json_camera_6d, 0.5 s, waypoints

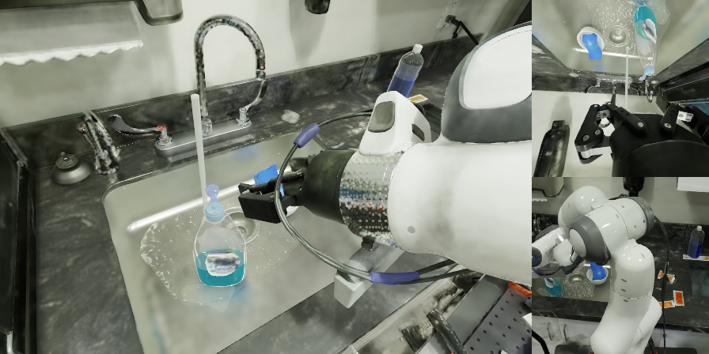R 2 0 412, -56 -7 82, -77 42 -49, 89. Camera 467, 8 -70 -71
{"arm": {"position": [0.002, 0.000, 0.412], "rotation": [0.307, 0.907, 0.288, -0.768, 0.415, -0.488], "gripper": 0.089}}

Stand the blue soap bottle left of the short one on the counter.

{"arm": {"position": [-0.028, 0.040, 0.398], "rotation": [0.208, 0.865, 0.457, -0.714, 0.454, -0.533], "gripper": 0.089}}
